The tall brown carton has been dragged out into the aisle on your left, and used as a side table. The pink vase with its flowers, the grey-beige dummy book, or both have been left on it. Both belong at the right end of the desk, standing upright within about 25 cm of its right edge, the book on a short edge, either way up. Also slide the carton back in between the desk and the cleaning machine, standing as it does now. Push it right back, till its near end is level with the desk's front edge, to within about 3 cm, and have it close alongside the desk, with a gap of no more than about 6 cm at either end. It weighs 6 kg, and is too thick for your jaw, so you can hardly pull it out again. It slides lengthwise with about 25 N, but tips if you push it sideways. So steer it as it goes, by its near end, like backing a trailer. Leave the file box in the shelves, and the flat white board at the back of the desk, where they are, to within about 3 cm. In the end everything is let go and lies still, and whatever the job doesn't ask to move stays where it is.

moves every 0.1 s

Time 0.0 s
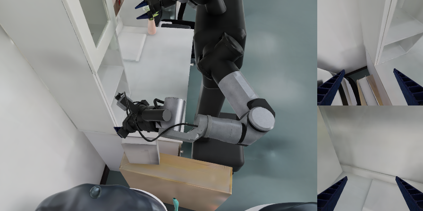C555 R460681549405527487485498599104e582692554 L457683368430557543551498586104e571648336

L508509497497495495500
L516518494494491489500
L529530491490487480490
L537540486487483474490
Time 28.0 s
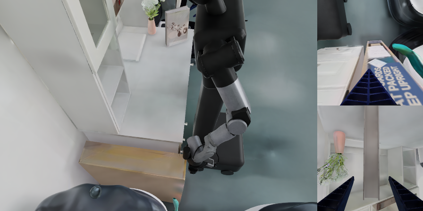C555 R549715597416542466537499407075e605667563 L541822360506600499482500402000e578698373

L483500503500501504500
L492500501
L504500499
hold
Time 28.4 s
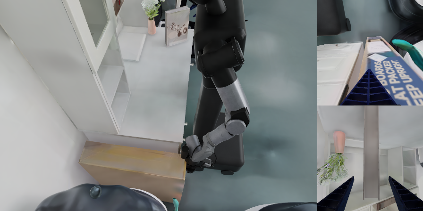C555 R549715597416542466537499407075e605667563 L536822361502600499481500402000e577698373

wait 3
L499500500500502503500
L495500500500503506500
L496500501501504506500
L494500501501504506500
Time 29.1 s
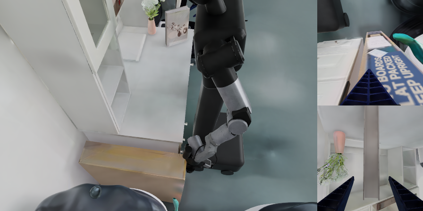C555 R549715597416542466537499407075e605667563 L534821361495600500478499403000e578698373

L493500501500502503500
L490501503
L487500505
L484500506
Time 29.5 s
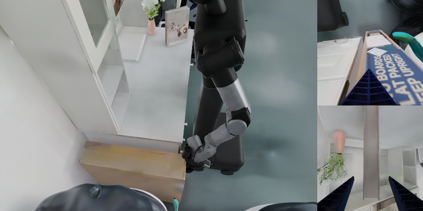C555 R549715597416542466537499407075e605667563 L533822361495600500477499403000e577698373

L480499508
L478499508
L476498509501501503500
L473498510501501504500
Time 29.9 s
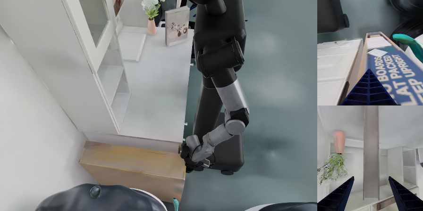C555 R549715597416542466537499407075e605667563 L533822362497600499477499403000e576699373

L470498511501501505500
L469497511501501506500
L468496510501502506500
L469496509501502506500
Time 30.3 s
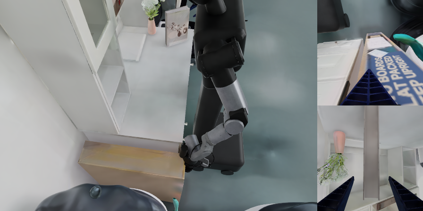C555 R549715597416542466537499407075e605667563 L532823363498600500478499403000e575700374

L469496508501502506500
L468496507500502506500
L468496507500502506500
L468496507501501506500
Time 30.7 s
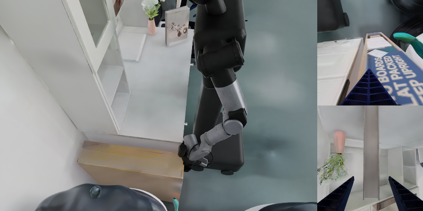C555 R549715597416542466537499407075e605667563 L530823363498600499477499403000e574700374

L469496507501501506500
L470496506501501505500
L470495506500502505500e491501495
L469495506500502506500
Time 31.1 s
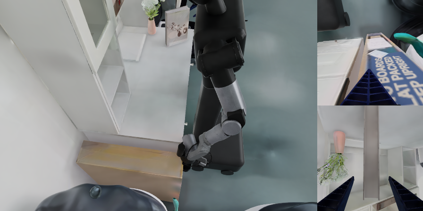C555 R549715597416542466537499407075e605667563 L529823364499600499478499402000e573700373

L469495506501503507500
L468495506501502507500
L469495505500502506500
L470495504500502506500
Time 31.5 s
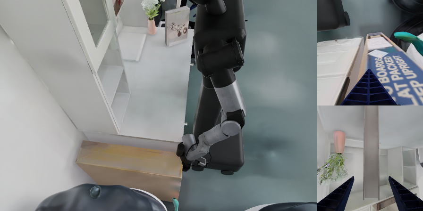C555 R549715597416542466537499407075e605667563 L529823364499600500477499403000e572700373

L470495505500501506500
L469495505500501506500
L469495505501502507500
L470495505501502507500
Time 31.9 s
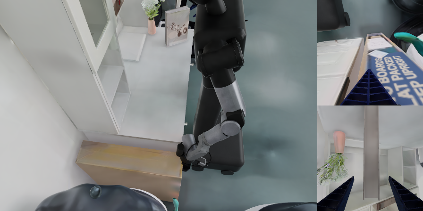C555 R549715597416542466537499407075e605667563 L529823364499600500478500403000e572700373

L470495504500502507500
L471495504500502507500
L471495505500502507500
L471495505500502507500
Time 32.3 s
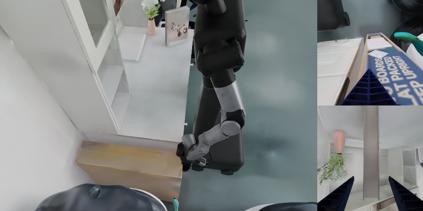C555 R549715597416542466537499407075e605667563 L529823364499600500477499403000e572700373

L471494504500501507500
L472494505501501507500
L472494505501502507500
L472495503500502506500
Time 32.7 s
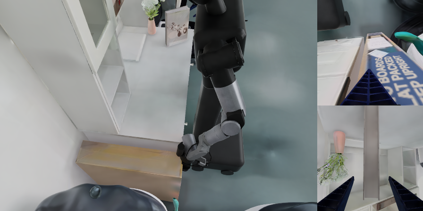C555 R549715597416542466537499407075e605667563 L529823364498600500478500403000e573700373

L472495503500502506500
L472495503500502506500
L483494499500502506500
L495494496500502506500
L509487491500501505515
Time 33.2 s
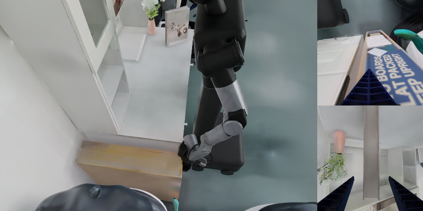C555 R549715597416542466537499407075e605667563 L528822364495600500477499403000e574699372

L524482489500500503515
L530467490499500500540
L525452494499500500540
L512457496500501501540
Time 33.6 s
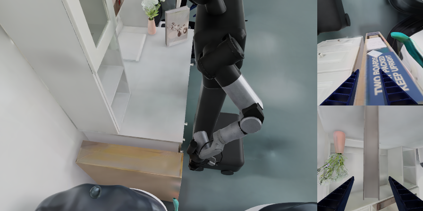C555 R549715597416542466537499407075e605667563 L538807361492600500476498403051e589689369

L510470497500501500536e522482503
L504485499500500500524e512494506
L501495500500499500510
hold
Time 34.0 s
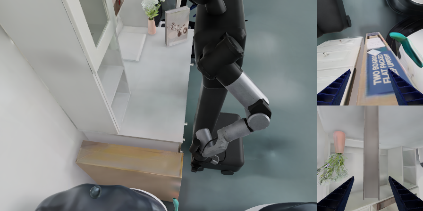C555 R549715597416542466537499407075e605667563 L540801360493600500476498403080e594685370

hold
hold
hold
hold
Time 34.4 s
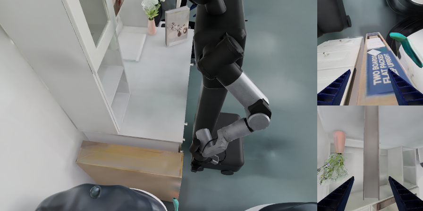C555 R549715597416542466537499407075e605667563 L540801360493600500476499403080e594685370

hold
hold
hold
hold
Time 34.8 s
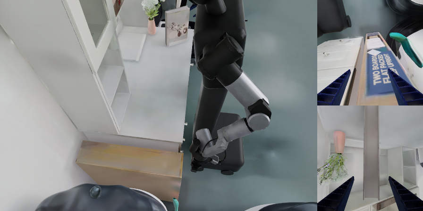C555 R549715597416542466537499407075e605667563 L540801360493600500476498403080e594685370

hold
hold
hold
hold
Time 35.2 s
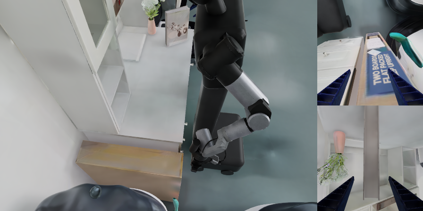C555 R549715597416542466537499407075e605667563 L540801360493600500476498403080e594685370

done
